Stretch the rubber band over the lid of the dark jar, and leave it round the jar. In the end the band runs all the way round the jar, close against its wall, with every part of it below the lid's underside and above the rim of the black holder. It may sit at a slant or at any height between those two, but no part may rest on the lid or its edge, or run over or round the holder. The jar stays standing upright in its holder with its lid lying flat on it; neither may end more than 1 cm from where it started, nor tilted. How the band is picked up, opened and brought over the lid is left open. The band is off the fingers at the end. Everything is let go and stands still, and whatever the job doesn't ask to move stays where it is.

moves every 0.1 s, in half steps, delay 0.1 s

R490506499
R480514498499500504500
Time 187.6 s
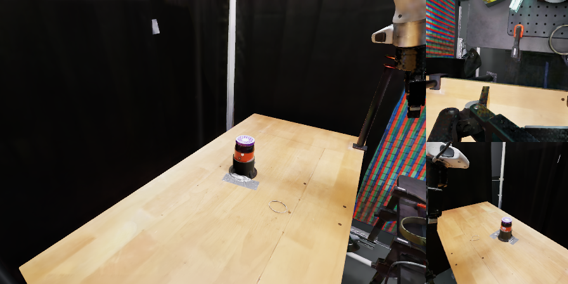C529 R625548374537593503447524419088e692452303

R456530494500502508489
R432546489500504513489
R437544487499504510491
R431550485499504510490
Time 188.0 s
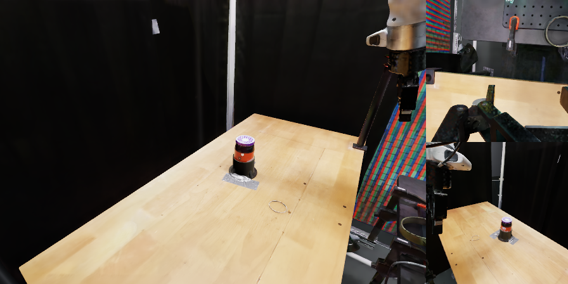C529 R620551374533594503446522418076e689451305

R425552485498506512490
R419556485500506515492
R415558484500506515490
R413560483498508514490
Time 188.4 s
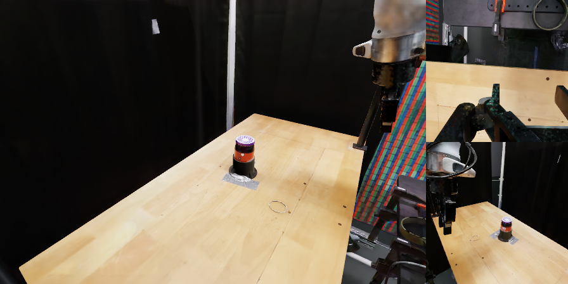C529 R608559373527596503444518419064e683449310

R413558483498508514492
R411558483498508514490
R409558484498508514489
R408556486498506514492
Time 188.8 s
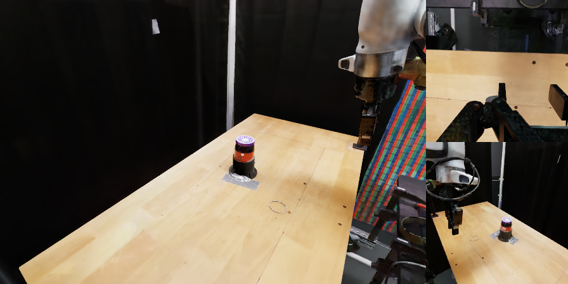C529 R599567371521598502442514420049e677448315

R406556487498506514490
R404556487497508516490
R404556485497508516492
R404556485498508514490
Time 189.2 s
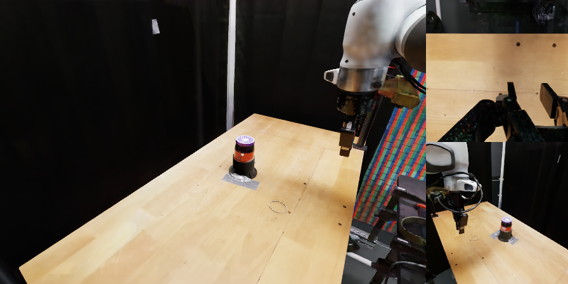C529 R587575370513599502440509421035e668447321

R404558485498508514490
R404556485496508513492
R406560485496506513493
R407564488496506511493
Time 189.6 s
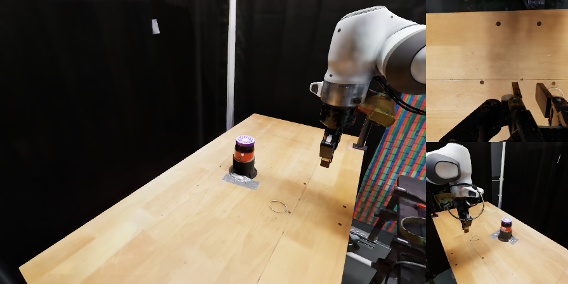C529 R575584368506600501438505422024e658449327

R410566486497506510495
R414572488498506508500
R417574491499504504500
R423574493
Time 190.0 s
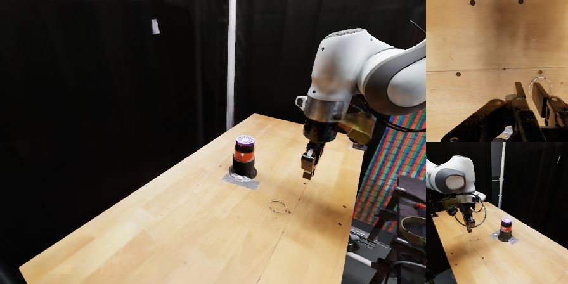C529 R563594365501600500436500423018e647453335

R440556498
R448548498
R453540502
R458536501
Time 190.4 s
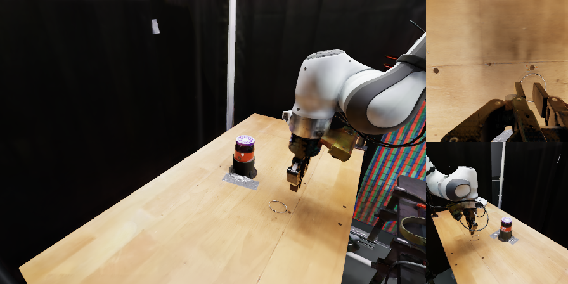C529 R557602364501600499436500423018e638457340

R461532503
R466530502
R471524506
R479516508
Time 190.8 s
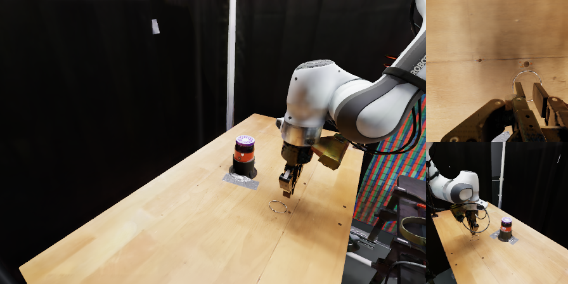C529 R553606363501600498436499423018e634460343

R481514509
R481512507
R479514506
R479516506
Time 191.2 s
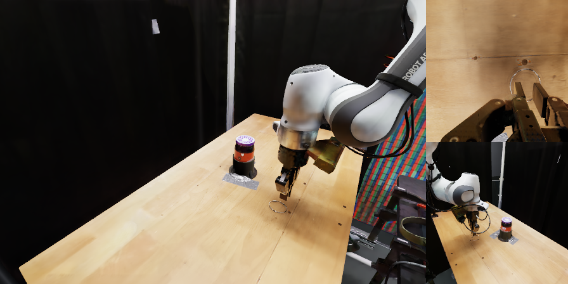C529 R551609363501600498436499423018e631462344

R481512507
R485508508
R489504507
R491502508
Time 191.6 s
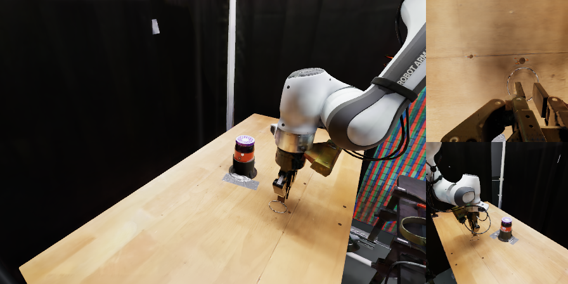C529 R550610363501600498436499423018e630463345

R491500508
R492500506
R495500503
hold
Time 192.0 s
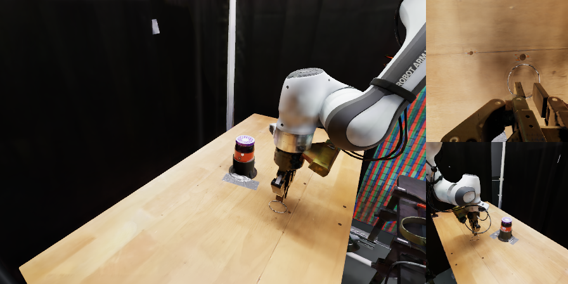C529 R549610364501600500435500424018e629463345

hold
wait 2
R500506500
R500512500
R498514499
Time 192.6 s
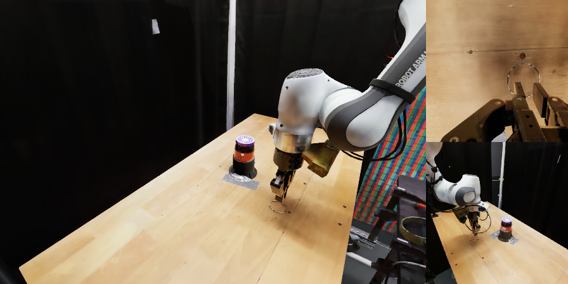C529 R549610364501600500435500424018e629463345

R498518499
R496520499
R496518499
R496518499
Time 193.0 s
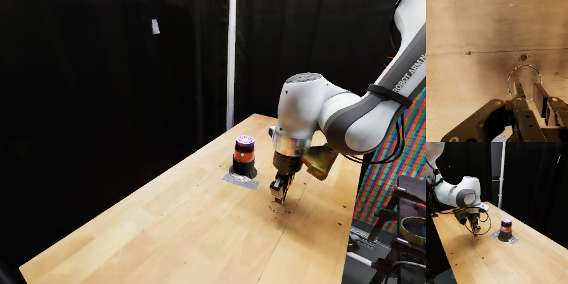C529 R549613364501600500435500424018e627465345

R497518501
R497516501
R497516501
R498518499
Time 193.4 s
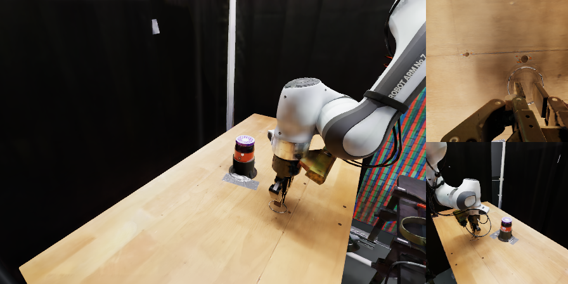C529 R548615364501600500435500424018e626466346

R498514499
R498514499
R498512499
R498514499
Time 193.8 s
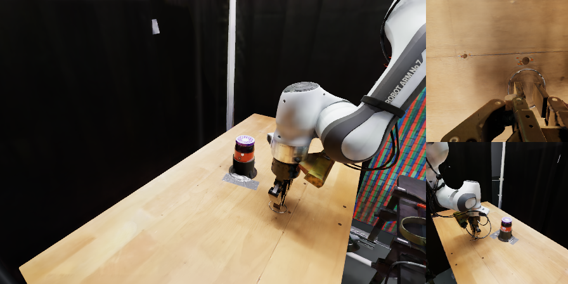C529 R548618364501600500435500424018e624467347

R498514499
R500516500
R500516500
R500520500
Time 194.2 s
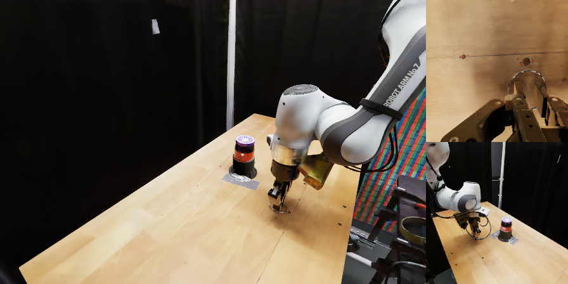C529 R548619364501600500435500424018e624468347

R500500500
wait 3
R500502500
R500504500
R500504500
R500504500
R500506500499500502510
R500508500499500502510
R503510499497500501516
R504510499498500499508
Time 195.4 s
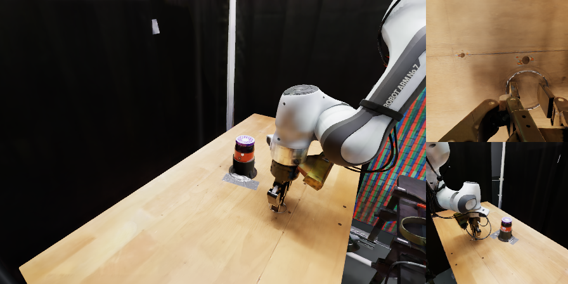C529 R548619364500600500435500424029e623468347

R504510499498500499512
R506508500498500499505
R506508500
R506508500
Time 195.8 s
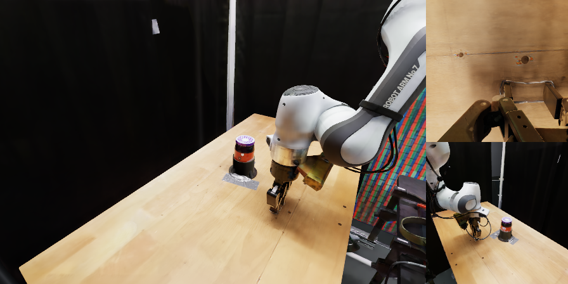C529 R547619364499600500435500424042e623468347

R506502500
R506498500
R506494500
R506492500
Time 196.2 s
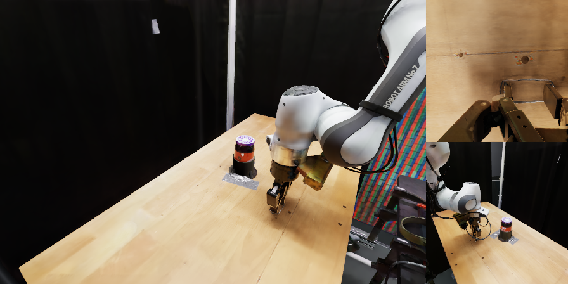C529 R547619364499600500435500424042e623468347

R506486500
R506480500
R506470500
R506460500
R506460500
R508462496
R509466492
R509470490
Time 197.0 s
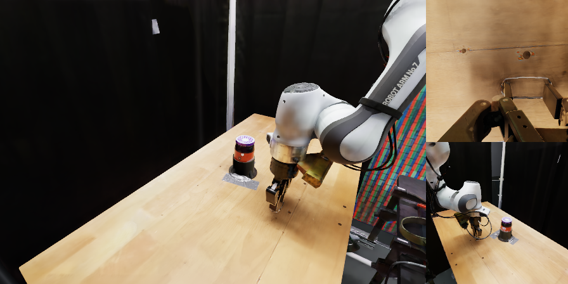C529 R547618365499600500435499424042e624468347

R512472489
R511472491
R511474493
R510480495
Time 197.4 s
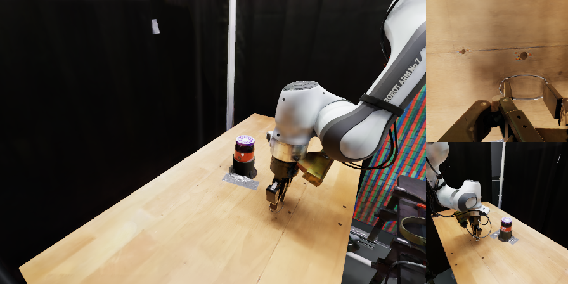C529 R547616365500600500435499424042e625467347

R509490497
R509498497
R505504497
R500506500
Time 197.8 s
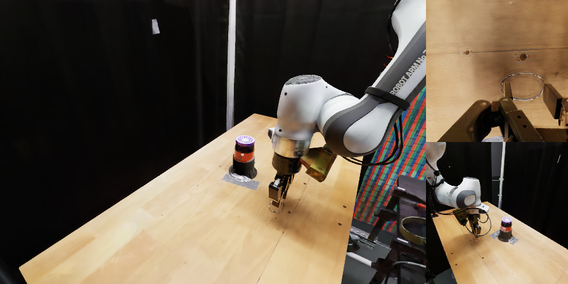C529 R548614364500600499436500424042e627465346

R497504501
R495504503
R495502503
R494502500
R494502500
R494502500
R494502500
R494502500
R494502500
R496504501
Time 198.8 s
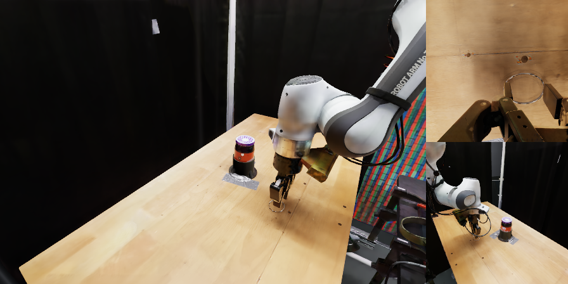C529 R549614364500600499436500424042e627465346

R496504501
R496504501
R498504499
R496506501500500500479
R495510503500500500479
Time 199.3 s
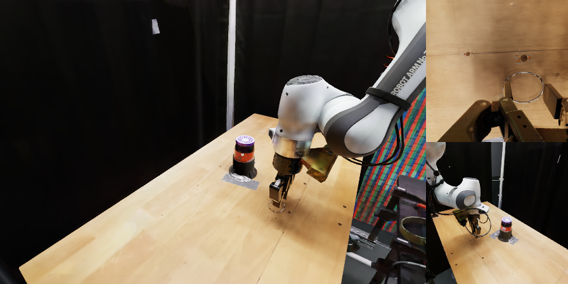C529 R548614364500600499436499424040e627465346

R494514505500500500481
R493516508500500500492
R493520508
R495522509
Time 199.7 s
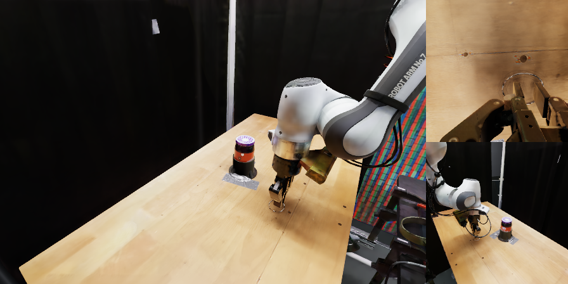C529 R548615364499600499435499424020e626466346

R497522510
R499520510
R499518510
R499516510
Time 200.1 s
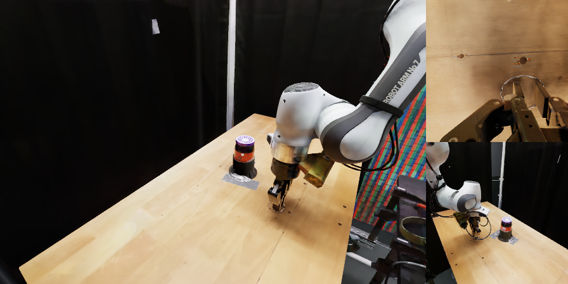C529 R548618364499600498435498424020e624468347

R499510510
R499508510
R499508510503500499506
R499508510503500499506
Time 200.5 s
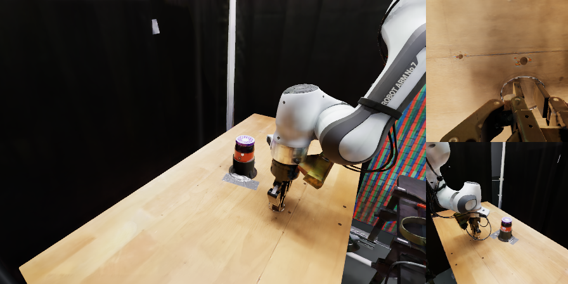C529 R548619364499600498435498424021e624468348

R500510508503500499510
R501510509503500499506
R501510509503500499510
R502510507503500499506
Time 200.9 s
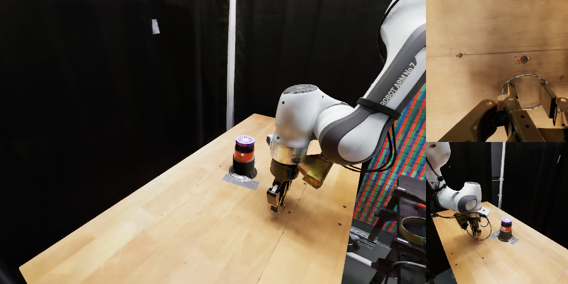C529 R547619364499600498435498424033e624468348

R502510507503500499509
R503510505503500499505
R503510505
R503512505
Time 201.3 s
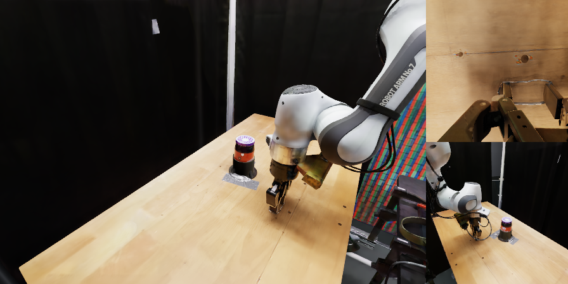C529 R547619364499600499435498424042e623469348

R503512505
R503514505
R503514505
R503514505
R503514505
R503514505
R503514505
R503514505
R503514505
R503514505
R503514505
R503514505
R503508503
R501504503
R501500503
R501498503
R501494503
R501490503
R501484503
R501478503
R501470503
R501460503
R504462501
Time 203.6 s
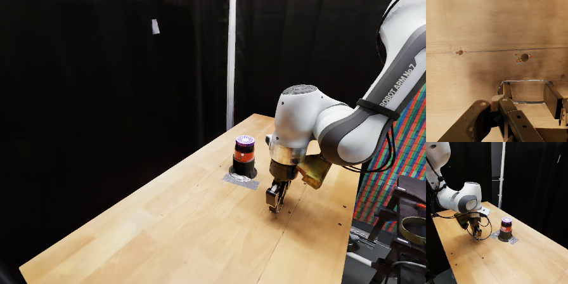C529 R547619365499600499436499423042e623469348

R508464500
R511468497
R513470498
R514472496
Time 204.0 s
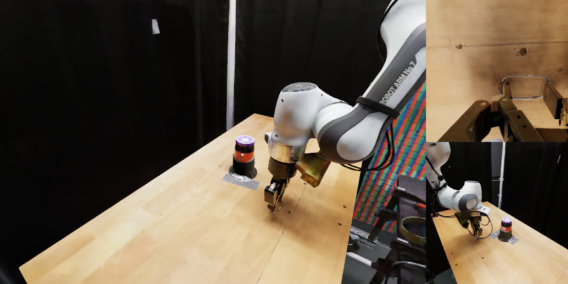C529 R546618365498600500436498423042e624468347

R514472496
R512474495
R510480495
R509490492
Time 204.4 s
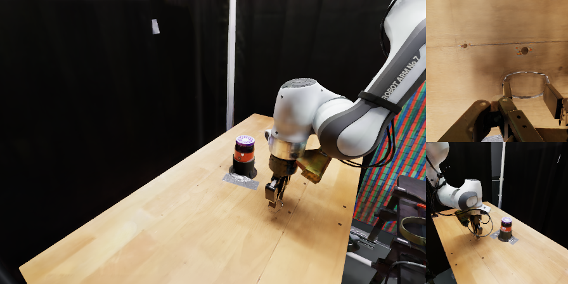C529 R546615366500600500436500423042e625467347

R507498492
R506504494
R503506497
R498504499
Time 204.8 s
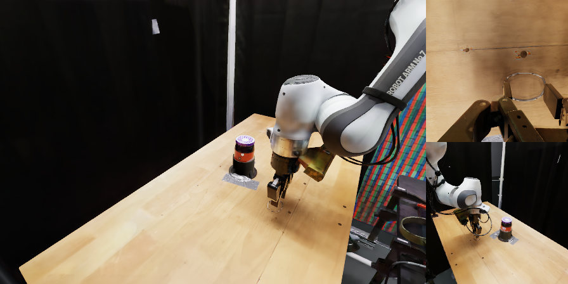C529 R548614365500600499435500424042e626466346

R496502501
R494502500
R494502500
R494502500
R494502500
R493502502
R496502501
R496502501
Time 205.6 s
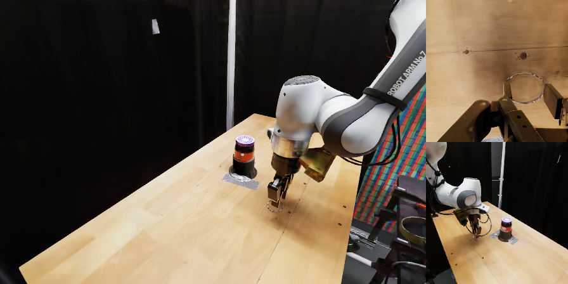C529 R548614365500600499435499424042e626466346

hold
hold
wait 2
R497506501500510500477
R497508503500522500477
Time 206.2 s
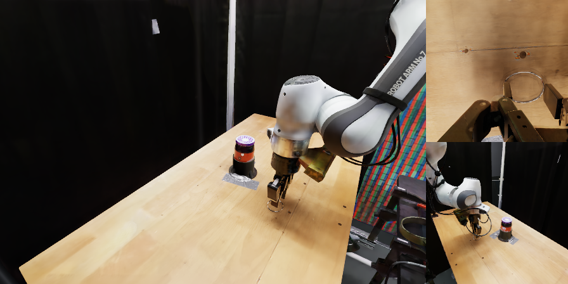C529 R547614365500600499434499425040e626466346

R494512505500532500480
R494516506501536498490
R496520507501532498500
R494522505501528498500
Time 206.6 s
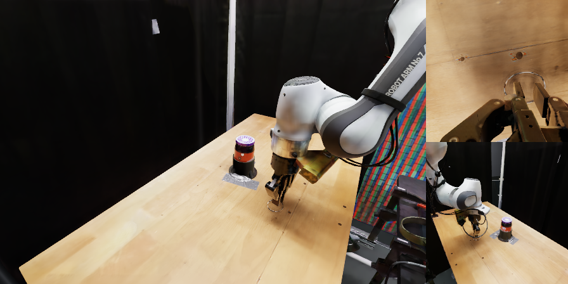C529 R547615365499600499424499435019e626466346

R494522505500520500500
R494522505502512501500
R494520506
R494520505
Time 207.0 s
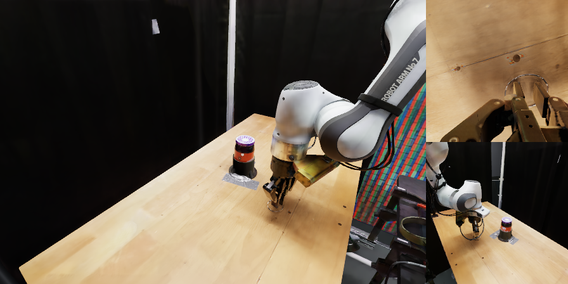C529 R547617365499600499418499443019e624467346

R494514505
R494510505
R494508506503500499506
R496508507503498499506
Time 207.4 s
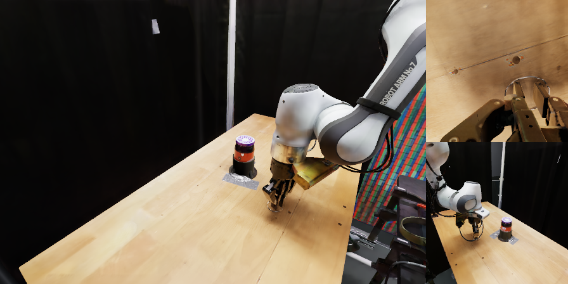C529 R547619364499600499418498443021e623468346

R496508507503498499511
R496508505501498498506
R499506504501500498510
R499506502501500498505
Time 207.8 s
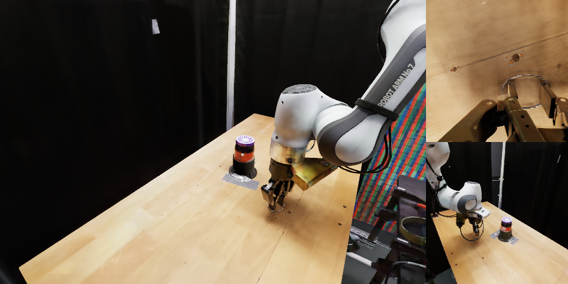C529 R547619365499600499418499443032e623468346

R501506503501500498510
R502506501501500498505
R502508501
R503510499
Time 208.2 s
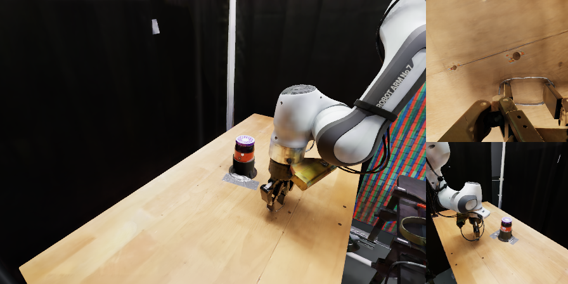C529 R546619366499600500418499443042e622469346

R503510499497500501500
R501510498494500505500
R501510498494500505500
R501510498494498505500
R503510499501498498500
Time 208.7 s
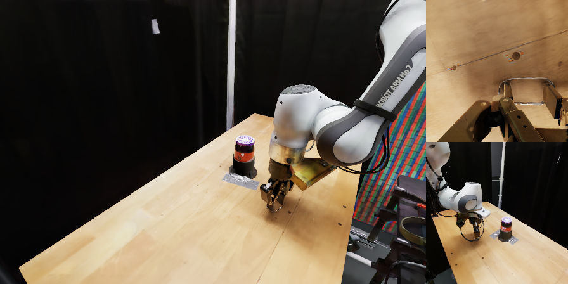C529 R546619366499600500417499444042e622469346

R503510499505498491500
R503510499505498491500
R503510499504498493500
R503510497499498497500
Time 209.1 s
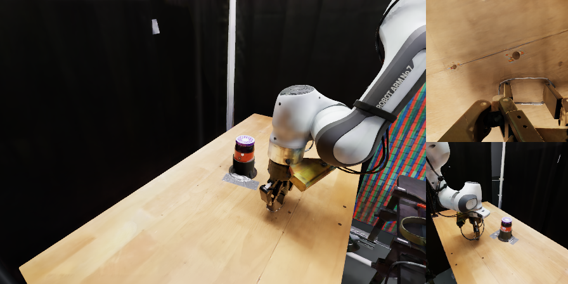C529 R546619366501600501418502443042e622469345

R503512497495500503500
R503512497
R503512497
R503512497
R503512497
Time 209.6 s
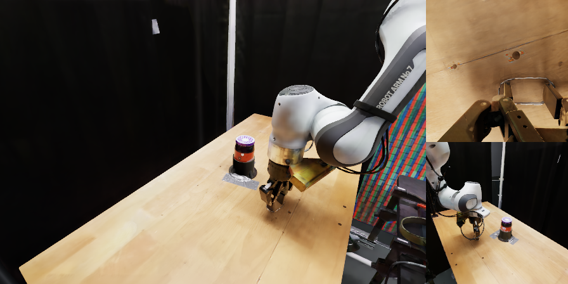C529 R546619366501600501418501443042e622469345

R503512497
R503512497
R503512497
R503512497
R503512497494498505500
R503512497494498506500
R503512497494498506500
R503512497494498506500
R503506499494498505500
R503502499
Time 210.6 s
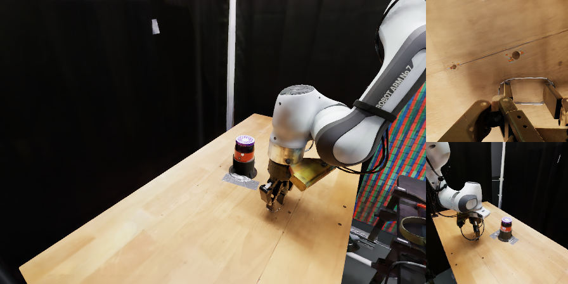C529 R546619366500600501417500444042e622469346

R503500499497498501500
R503496499
R503494499
R503490499
R503486499
R503480499
R503474499
R503468499
R503468499
R505470497
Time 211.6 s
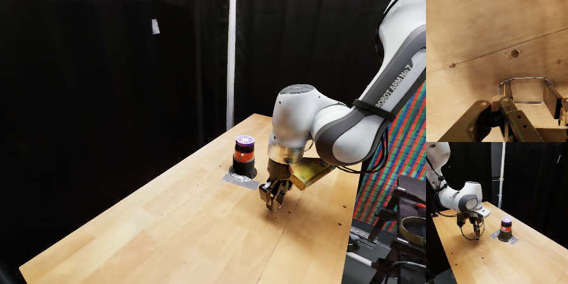C529 R546619366499600501417500444042e622469346

R509474497
R510476495
R512478495
R512484495
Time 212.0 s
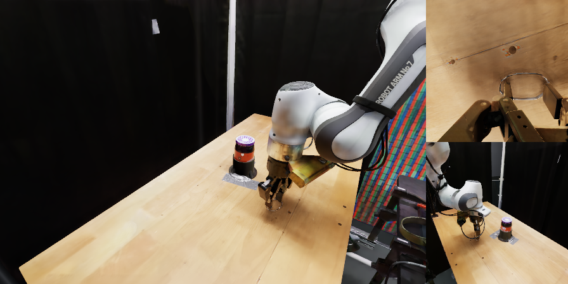C529 R545617366499600500417499444042e623468345

R512492495
R512498495
R508502496
R503504499
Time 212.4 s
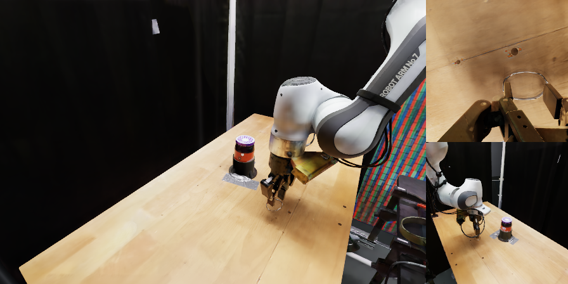C529 R546615366500600499418499443042e625467345

hold
R496502501
R495502503
R495502503
R495502503
R495502503
R495502503
R495502503
R496502501
R496502501
R496502501
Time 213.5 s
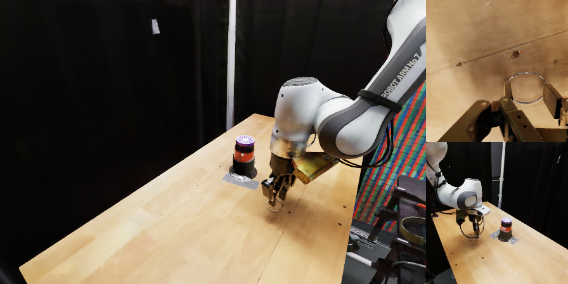C529 R547615365500600499418499443042e625466345

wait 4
R496502499501498498500
R495502496501494498500
R488504490501484498492
R484504484501476498492
R479506479501468498487
R477508478501464498493
